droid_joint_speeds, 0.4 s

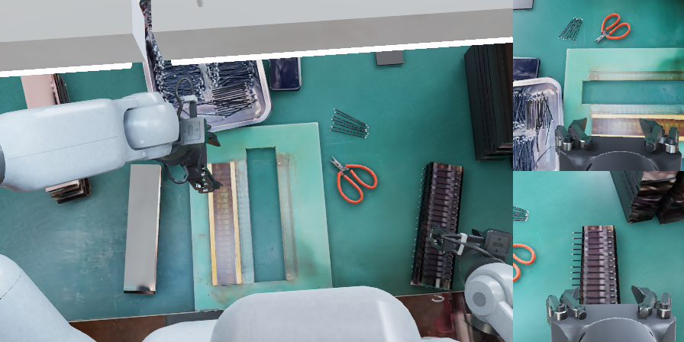R joints 28 -35 -106 138 89 -23 36, 225 -409 101, 44 -11 -89, -23 -97 1, 79. L joints -66 -65 119 -114 -81 20 20, 369 57 201, 0 -35 -94, -100 0 0, 79. Camera 115 3 1313, 21 -2 -98, -7 -100 0

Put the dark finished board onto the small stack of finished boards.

[-0.09, 0.02, 0.08, 0.01, 0.04, 0.03, -0.01, 0.10, 0.00, 0.00, 0.00, 0.00, 0.00, 0.00, 0.00, 0.11]
